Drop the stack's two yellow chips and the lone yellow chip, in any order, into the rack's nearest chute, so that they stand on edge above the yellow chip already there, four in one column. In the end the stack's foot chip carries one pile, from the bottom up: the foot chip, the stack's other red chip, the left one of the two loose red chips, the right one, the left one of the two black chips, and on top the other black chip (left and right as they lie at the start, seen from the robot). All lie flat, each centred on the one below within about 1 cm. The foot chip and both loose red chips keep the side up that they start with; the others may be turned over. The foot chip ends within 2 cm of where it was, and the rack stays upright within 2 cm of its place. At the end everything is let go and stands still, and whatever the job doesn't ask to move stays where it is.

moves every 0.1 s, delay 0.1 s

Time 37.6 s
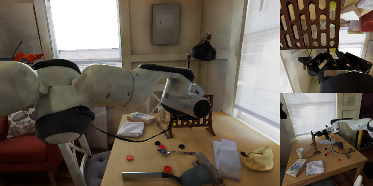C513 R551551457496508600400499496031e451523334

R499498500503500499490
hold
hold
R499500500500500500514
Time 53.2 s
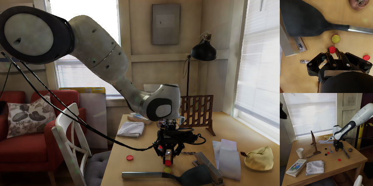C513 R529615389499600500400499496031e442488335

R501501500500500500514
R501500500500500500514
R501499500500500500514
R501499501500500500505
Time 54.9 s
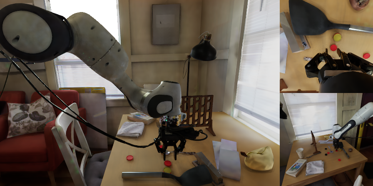C513 R532608389502600501400502497045e441485334

R479477464
R476494461499499503500
R477508469499498503500
R480515478500497502500
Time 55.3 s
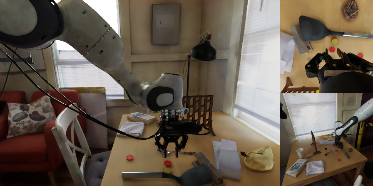C513 R530604381500600499400500499045e439480332

R485514488501497501500
R488511493501497500500
R492506496502497500500
R494503496502497500500
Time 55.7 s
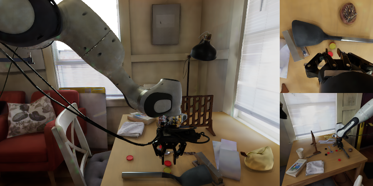C513 R528608379499600499400499499045e440480331

R495501496502497500500
R496500496502497500500
R496500497501497500500
R495500497501497500500
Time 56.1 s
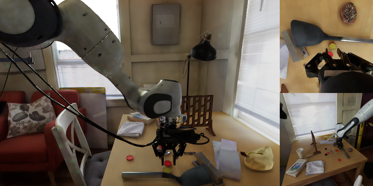C513 R528609378499600499400499499045e440480331

R495499497
R495498498
R496497499
R496495500
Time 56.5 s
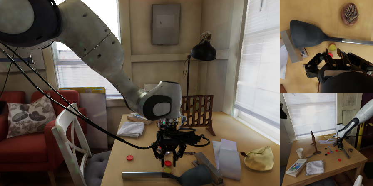C513 R527610378500600499400500497045e440480330

R497495501
R498495501
R499497500
hold
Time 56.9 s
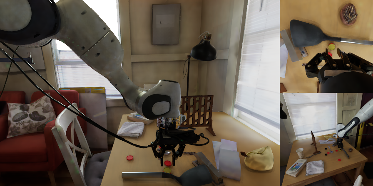C513 R527608378500600500400500496045e439479330

hold
hold
hold
hold
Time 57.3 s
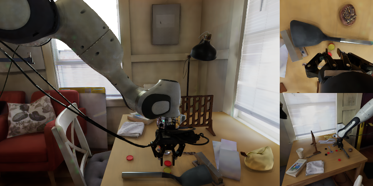C513 R526608378500600500400500497045e439478330

hold
R500506501
R500510501
R500514500
R501517501
R502517501
R504516502
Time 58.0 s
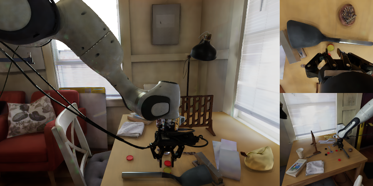C513 R525610377498600499400498496045e439479330

R505513502
R506510502
R506508502
R507507502
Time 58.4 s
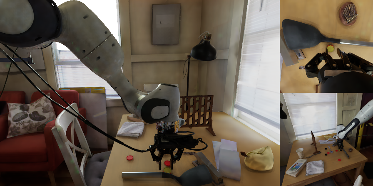C513 R525612377498600499400498496045e440480330

R507506502
R506506502
R506506502
R505505501
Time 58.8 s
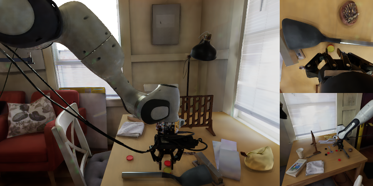C513 R525613377499600500400499496045e440480330

R505503501
R505501501
R504499500
R502499500
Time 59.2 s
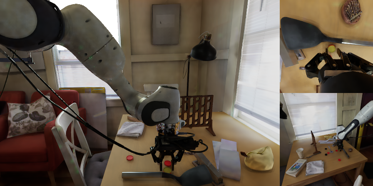C513 R526614378499600500400499497045e441481331

hold
hold
hold
R498500499
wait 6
R499499499500500500477
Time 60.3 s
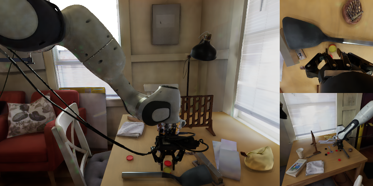C513 R527614378500600500400500496045e441482331

R499499499500500500477
R499499499500500500481
R499499499500500500491
R499499499500500500492
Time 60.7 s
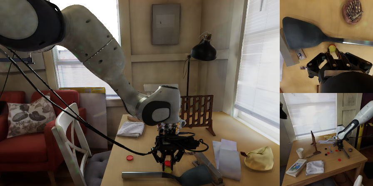C513 R527614378500600500400500496031e441481331

R499499499500500500492
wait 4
R499490499
R499481500
R500466502
R500453504
R501439512504500500490
R502430519509500501490
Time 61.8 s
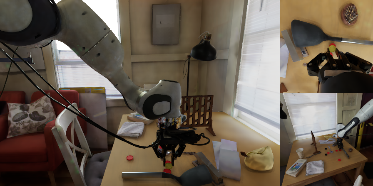C513 R528604378501600500400501496031e438477329

R503423530517500501490
R506420537524499502490
R510422543529499502490
R513425547532498502490
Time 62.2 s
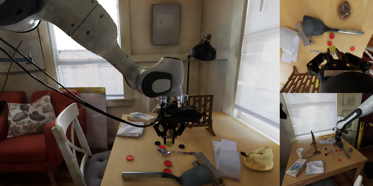C513 R530582388500598518400501498031e434470325

R517430553534498501490
R519434558536497501490
R522438563537497500490
R525441565538498500490
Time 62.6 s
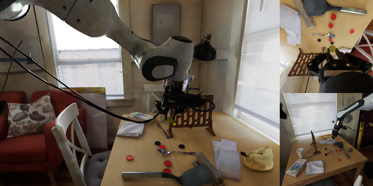C513 R533562404499588548400499498031e434468319

R529447569538498500490
R533452570539499500490
R537459570538499499490
R539464568537500499490
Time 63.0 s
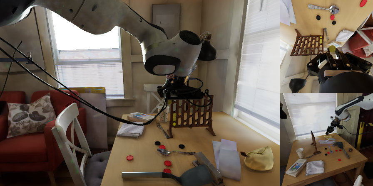C513 R536547424496567575400498496031e439473318

R541470564534501498490
R543475560532502498490
R543483554525503498490
R543490551519504498490
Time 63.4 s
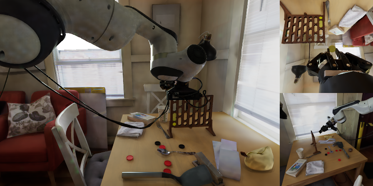C513 R540540442493545589400498493031e446486322

R539499544513504498490
R534505539509503498490
R530513525506503499490
R527519514504503499490
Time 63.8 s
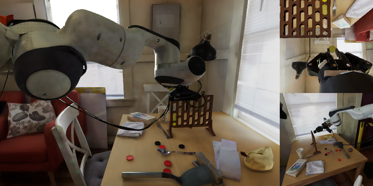C513 R545540457494537593400499494031e449500331

R524519503503503499490
R521517496502503500490
R519511492
R516505491
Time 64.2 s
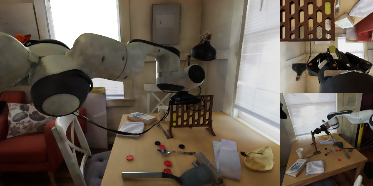C513 R547545460495535594400499495031e449509336

R514502491
R513501492
R512502492
R512503492
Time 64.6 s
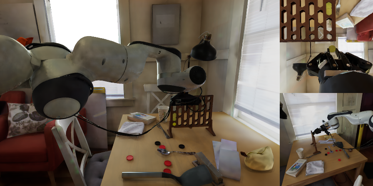C513 R548545459495534594400499495031e449511337

R511503493
R508502495
R504501498
hold
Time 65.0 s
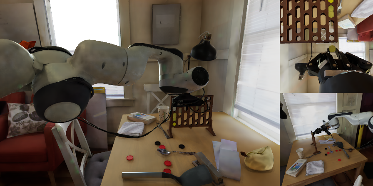C513 R551546457497534594400499497031e450513337

hold
hold
hold
hold
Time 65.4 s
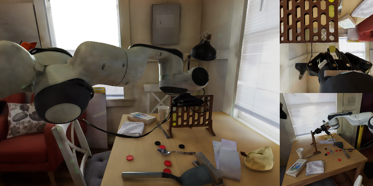C513 R551546458497534594400500497031e449513338

hold
R500504499
R499507499
R499509499
R499511499
R499510500
R500508501
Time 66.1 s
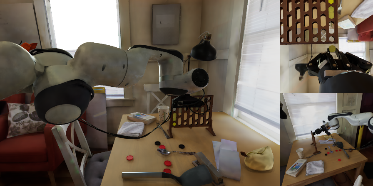C513 R551548458496534594400499497031e449514338

R500506502
R500504503
R500503503501500498490
R501503503502500498490
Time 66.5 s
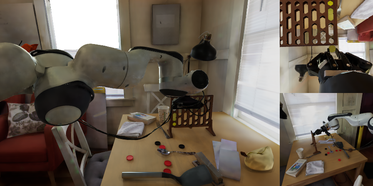C513 R550549458496535594400498496031e450515338

R502503502505500498490e501508500
R502502501507500498490
R502501501510500498490
R503499499513500498490
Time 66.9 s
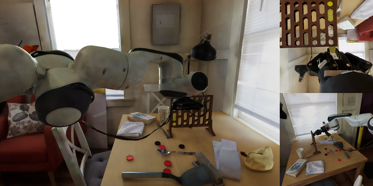C513 R550550458496533594400498496031e450516338

R502499499514500499490
R502499498515501499490
R501498498515501499490
R500496498515500498490
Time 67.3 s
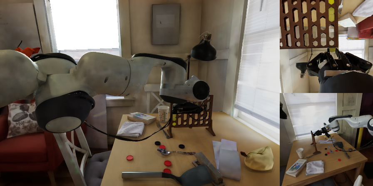C513 R551552457496523597400498496031e451519336

R500495499515500498490
R499495499514500499490
R498495499513500499490
R499495498513500499490
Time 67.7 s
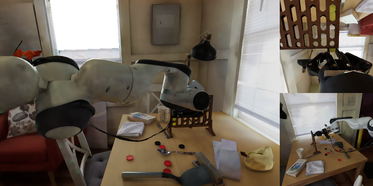C513 R551552457496514599400499496031e451521335

R499495498510500499490
R499495498508500499490
R499495499506500498490
R499495499505500498490
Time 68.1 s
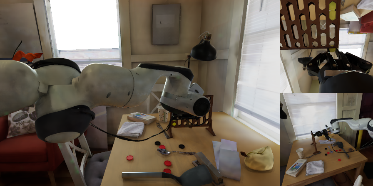C513 R551552457496510599400498496031e451523334

R500495499505500498490
R500496499505500499490
R500497499503500499490
R500498499
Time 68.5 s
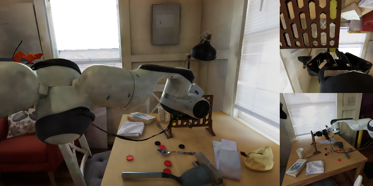C513 R551551457496506600400500496031e452523334

hold
hold
hold
hold
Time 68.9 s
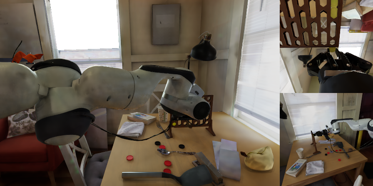C513 R551550457496505600400500496031e452523334

hold
R499500500499500500514
R499500500499500500514
R499500500500500500514
hold
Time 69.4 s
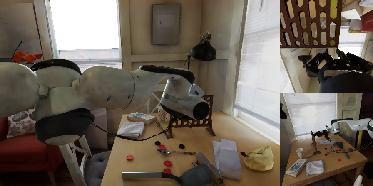C513 R551551457496505600400500496045e452523334

hold
hold
hold
hold
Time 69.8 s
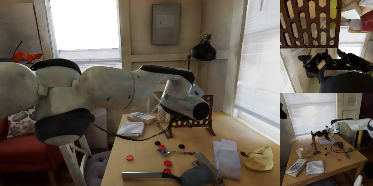C513 R551551457496505600400500496045e452523333

hold
hold
hold
R499497492
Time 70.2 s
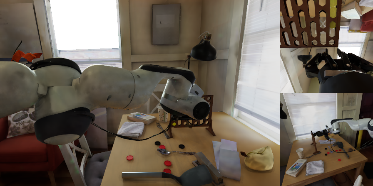C513 R550550457495505600400500495045e452522332

R497493483
R494492468498501500500
R490492456496500500500
R483498443486500500500
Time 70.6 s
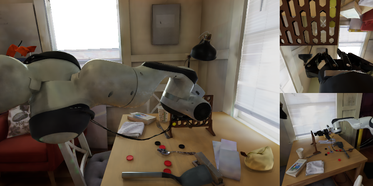C513 R551548451496504600400500496045e454515324

R476505435477500500500
R471512433468500500500
R468520433461499500500
R468526436457500500500
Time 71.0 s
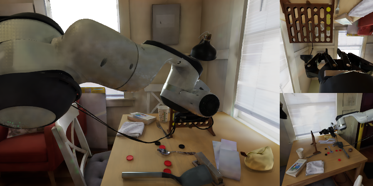C513 R547550432496523597400501496045e453498311

R471527440456501500500
R473526446457501500500
R476526451458502500500
R479526458459502499500
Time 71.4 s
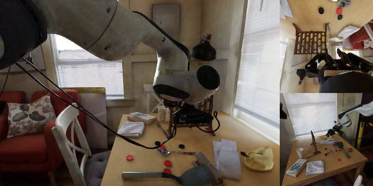C513 R540561412495559580400499495045e445480309

R482526464460502498500
R484528470461501497500
R485529474461501497500
R487534479462501497500
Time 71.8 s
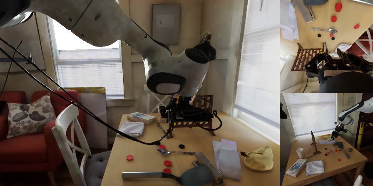C513 R534573398496586552400498495045e439472315

R488537482462501497500
R489542487464501498500
R491545491466500498500
R496545498473500497500
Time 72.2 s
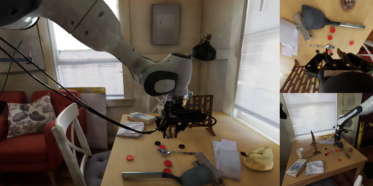C513 R529587388497598518400497497045e437472324

R502547505479500497500
R506543511487500497500
R511539515492500497500
R515531519496500496500
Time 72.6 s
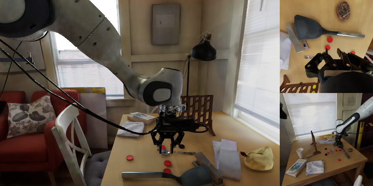C513 R525601383495600502400495497045e438477330

R517526522497500495500
R517520524498499494500
R517515526498499494500
R516508527498499494500
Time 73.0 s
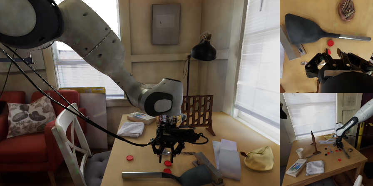C513 R525609381494600501400494498045e440481331

R516503527498499494500
R516500527498499494500
R516499527498499494500
R515499526498499494500
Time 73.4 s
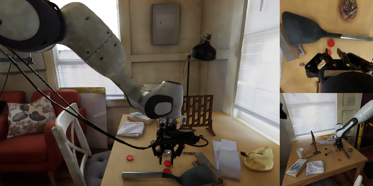C513 R526610382494600501400494497045e441482332

R515499526498499494500
R514499524499500495500
R514497518500500496500
R514494510501500497500
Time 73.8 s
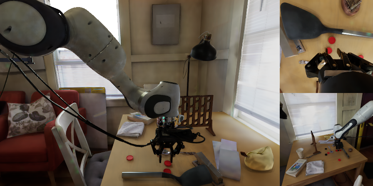C513 R526611388498600499400498496045e441484334

R511493502
R507494498
R502496497
R498499498
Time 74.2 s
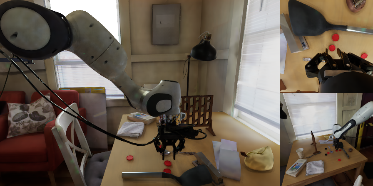C513 R530610389500600500400500497045e441485335

R496500499
R495500499
R495500500
R495500500
R495500500
R496500500
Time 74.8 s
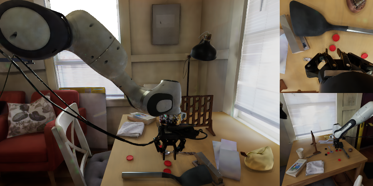C513 R530610389500600500400500497045e441485335

R496499499
R497499499
R498498499
R499498499
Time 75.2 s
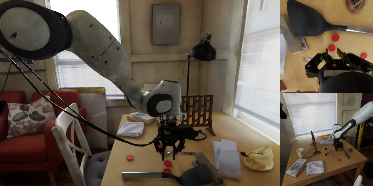C513 R530610389499600500400499497045e442485335

R499497499
R499497499
R499497499
R499497499
R499498499
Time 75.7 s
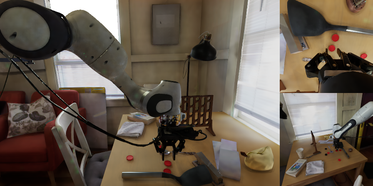C513 R530610388499600500400499496045e441485335

hold
hold
hold
hold
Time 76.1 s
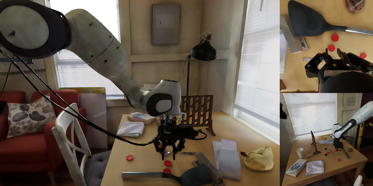C513 R529610388499600500400499496045e441485334

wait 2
R500505500
R500510500
R500513501
R501516501
R503516502
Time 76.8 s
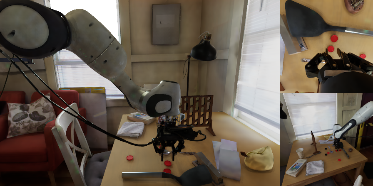C513 R528611388498600500400498496045e441485334

R505516503
R506515504
R507513504
R508511504
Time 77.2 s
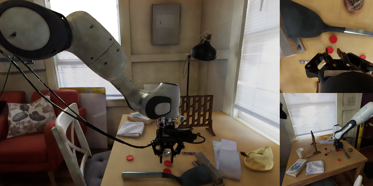C513 R527613387497600499400497496045e442486335

R508510505
R509509505
R509509505
R508508504500501498478
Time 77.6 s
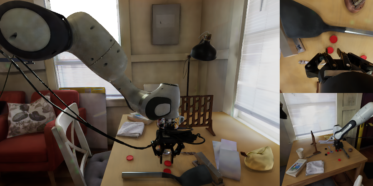C513 R527614387498600500400498496045e442486335

R506506503500501498477
R506503502500501499481
R502503502499500500491
R500504501
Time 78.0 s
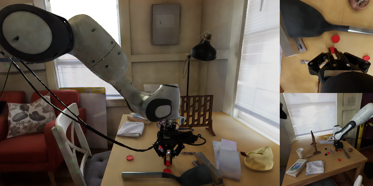C513 R529614388500600501400500496022e442487335

R499504501
R499503500
R498503499
R498503499
